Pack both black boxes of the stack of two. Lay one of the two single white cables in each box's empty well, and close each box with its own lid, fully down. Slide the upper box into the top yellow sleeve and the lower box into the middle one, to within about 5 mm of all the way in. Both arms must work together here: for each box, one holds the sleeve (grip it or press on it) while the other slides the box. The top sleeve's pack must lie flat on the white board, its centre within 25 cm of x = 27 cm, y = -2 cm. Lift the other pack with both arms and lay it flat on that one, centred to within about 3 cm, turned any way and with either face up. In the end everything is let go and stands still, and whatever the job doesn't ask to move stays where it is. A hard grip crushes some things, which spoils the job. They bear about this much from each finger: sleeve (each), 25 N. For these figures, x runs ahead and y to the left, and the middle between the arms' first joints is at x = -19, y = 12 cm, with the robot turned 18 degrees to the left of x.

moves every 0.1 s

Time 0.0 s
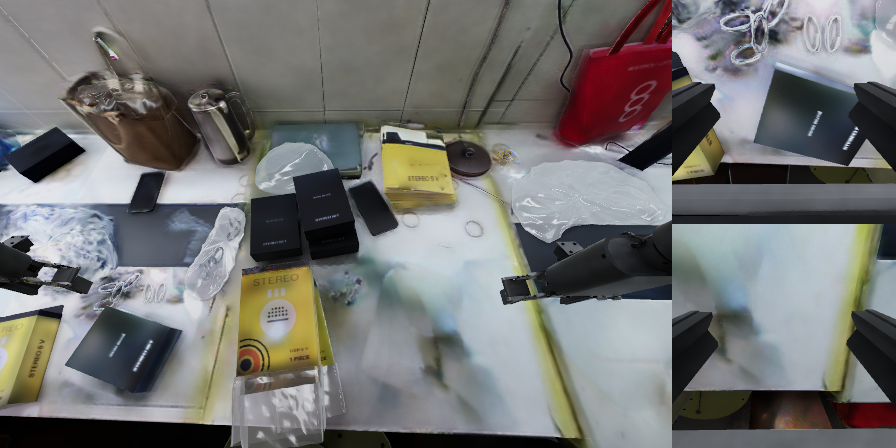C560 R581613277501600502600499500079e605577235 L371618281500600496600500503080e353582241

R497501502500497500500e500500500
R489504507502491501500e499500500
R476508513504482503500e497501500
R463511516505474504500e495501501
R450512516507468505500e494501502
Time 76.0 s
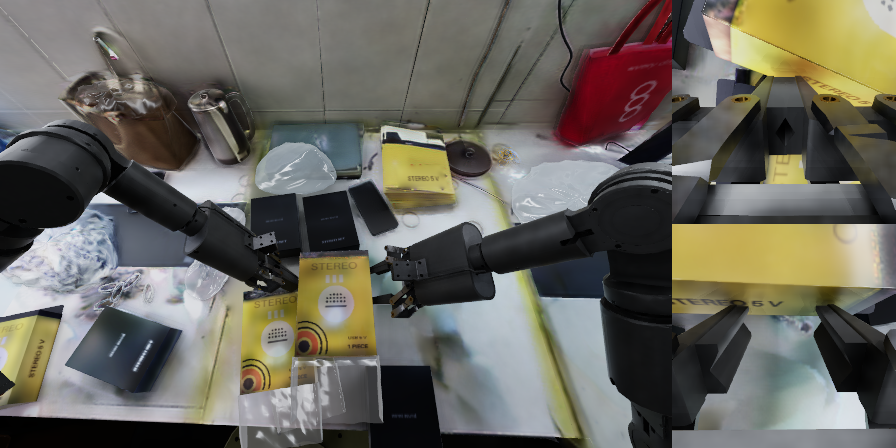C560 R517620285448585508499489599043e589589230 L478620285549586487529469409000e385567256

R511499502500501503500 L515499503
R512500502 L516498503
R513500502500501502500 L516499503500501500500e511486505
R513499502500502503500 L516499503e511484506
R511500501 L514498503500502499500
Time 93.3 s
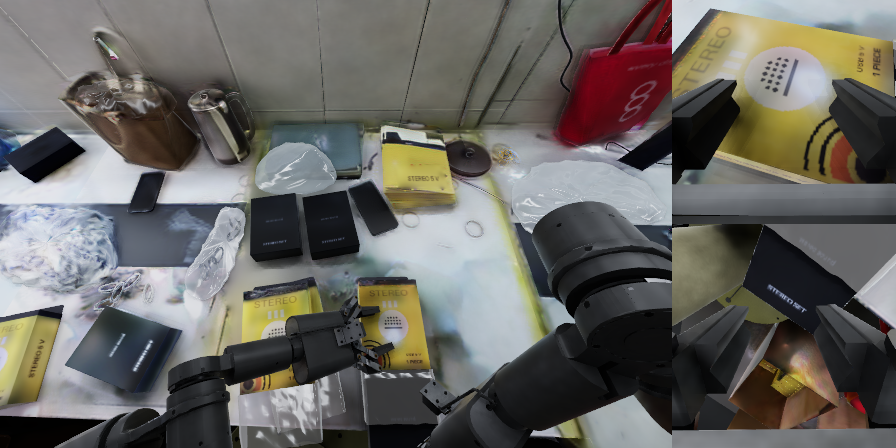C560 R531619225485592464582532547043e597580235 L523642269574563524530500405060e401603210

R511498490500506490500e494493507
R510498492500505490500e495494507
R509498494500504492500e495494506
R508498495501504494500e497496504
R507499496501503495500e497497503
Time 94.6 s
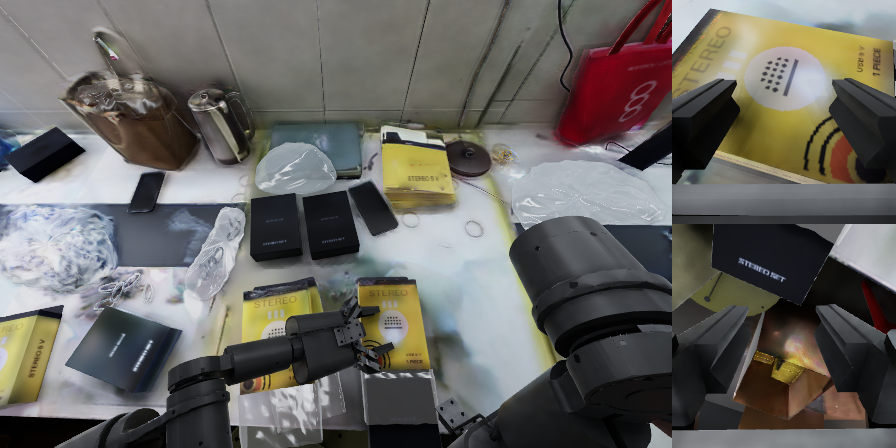C560 R537619220498593465592515536043e594577238 L523642269574563524530500405060e401603210

R483546460484521489500e500521482
R482571437478528482500e501529472
R491561444483521483500e501523476
R499528473493509492500e500510489
R500506495
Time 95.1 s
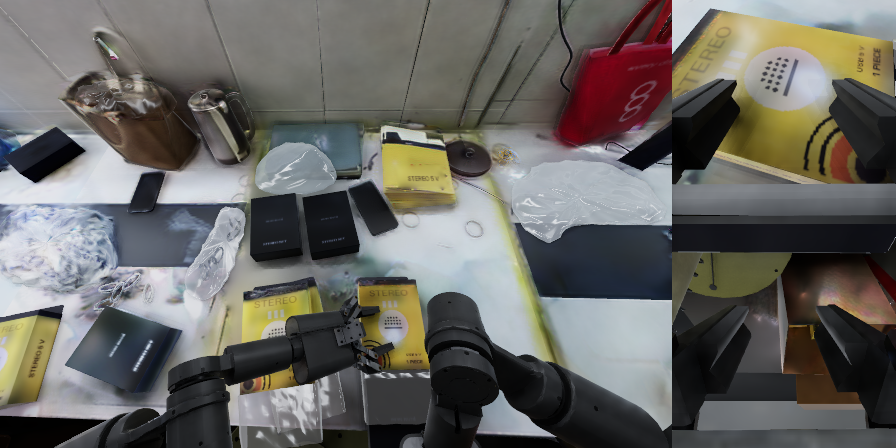C560 R531642199502582443600500503043e594586230 L523642269574563524530500405060e401603210

hold
hold
hold
R498504503500500500526 L500501500
R495509505500500500526 L499502500
R494511506500500500520 L499502499
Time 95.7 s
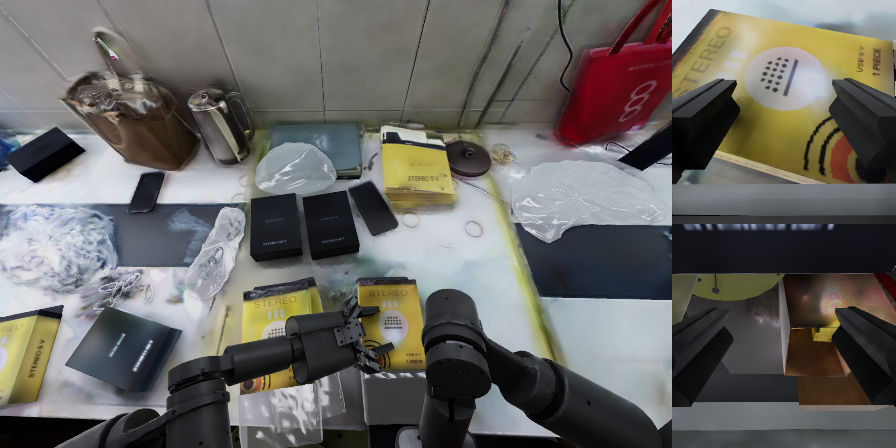C560 R530644201502582443600500503066e594586230 L523642269574563524530500405060e401604210

R494512506500500500505 L499502499
R497507504 L499502500
R499503503
R500501504
R500501505
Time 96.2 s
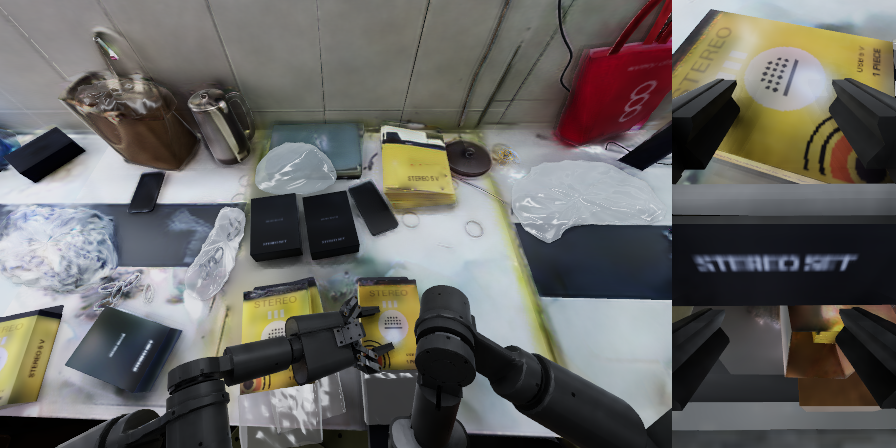C560 R529647203502582443600500503068e592586230 L523642269574563524530500405060e401604210

R499501505
R499503504
R500504503
R500504503
R500504503
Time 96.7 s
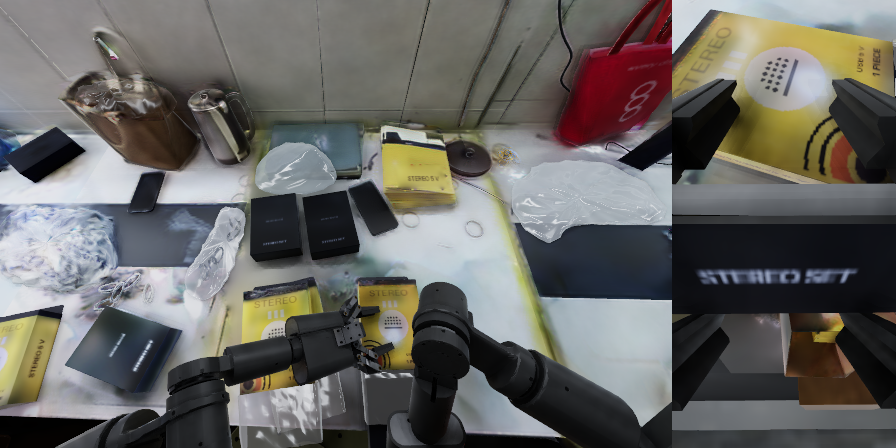C560 R529648204502581442600500503068e592586230 L523642269574563524530500405060e401604210

R500502504
R499502507
R499500507
R499499507
R499499507
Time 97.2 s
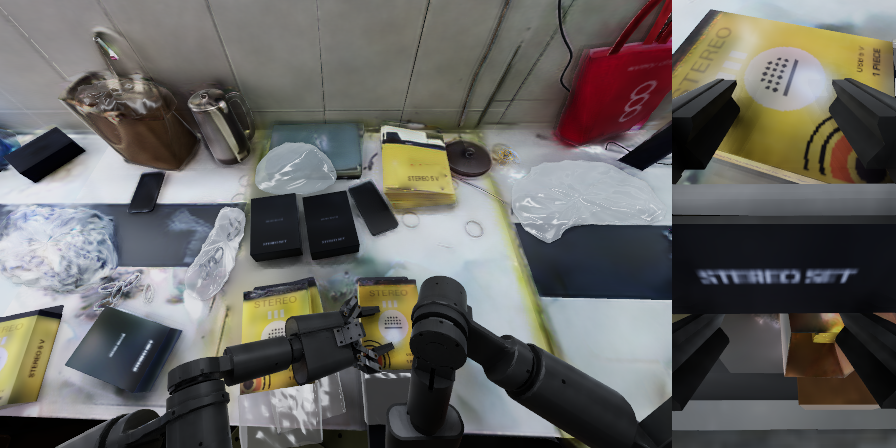C560 R529648206502581442600500503068e591586231 L523642269574563524530500405060e401604210

R500498506
R500499509506500500500
R500501511512500500500
R499503513513499501495
R499504515510499501495
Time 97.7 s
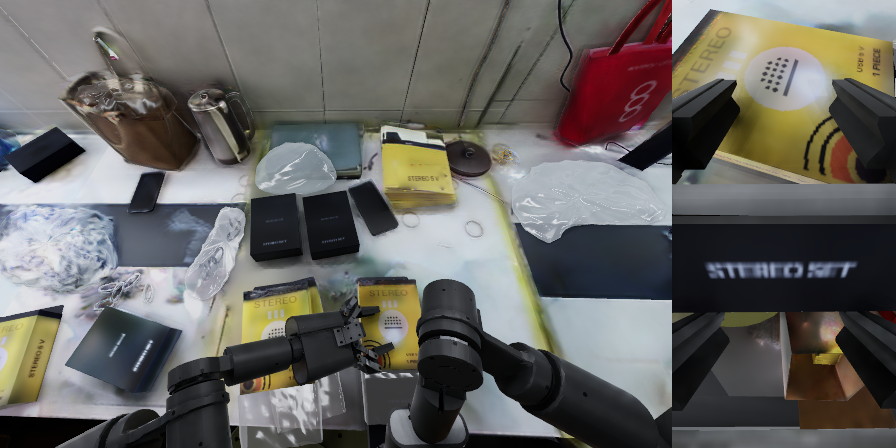C560 R528648212501589455600500503067e593584232 L523642269574563524530500405060e401604210

R500504516510500501500
R500503512508500500500
R500503512507500500500
R500504514509500500500
R499504515510499501500
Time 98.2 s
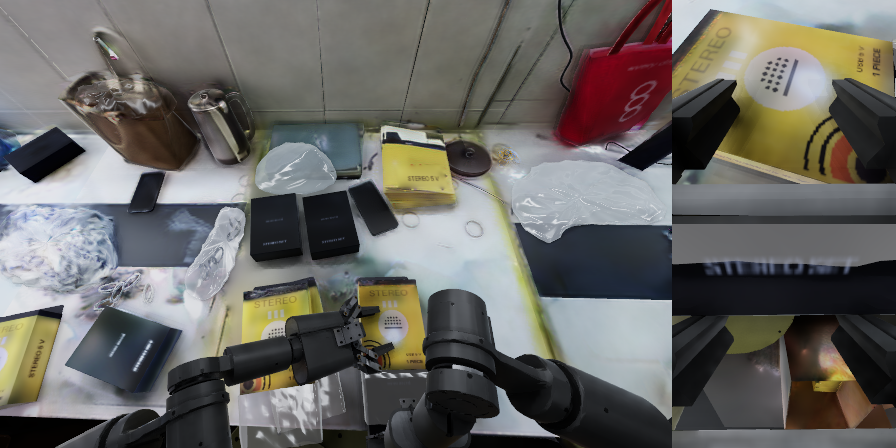C560 R528650219501595469600500503064e594582233 L523642269574563524530500405060e401604210

R499503512507500501500
R499502512508500500491
R499503514510500500491e504492506
R500503515511500501493e505490507
R500502514510499501500
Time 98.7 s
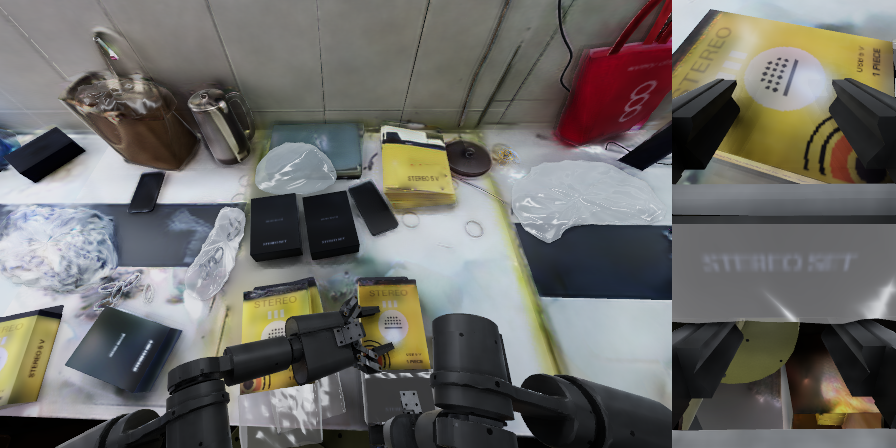C560 R528651226500599486600500503053e596580235 L523642269574563524530500405060e401604210

R500503514509500500496
R499503515510500500500
R499503515511500501500
R499503513510500501500e502492505
R499502513509499500500e500490508
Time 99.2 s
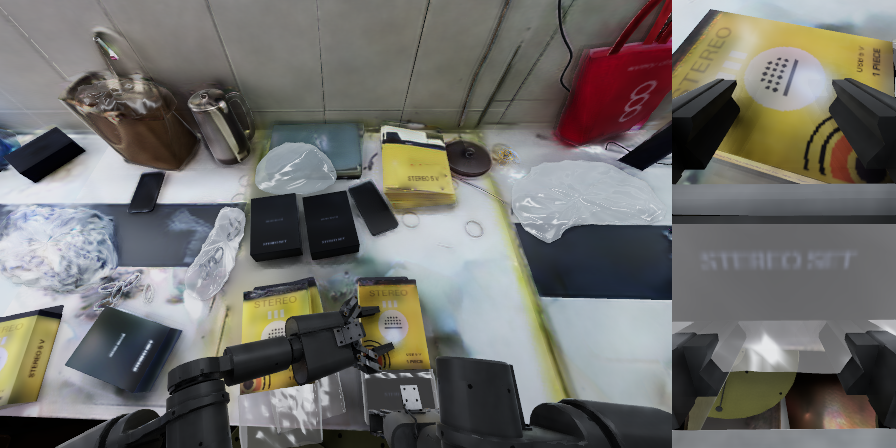C560 R528653233500600504600500503049e597578236 L523642269574563524530500405060e401604210

R499501515510499500500
R499501515510500501500
R499501510506500501500
R500501509506500500500e499492507
R500501511508500500500e497491508
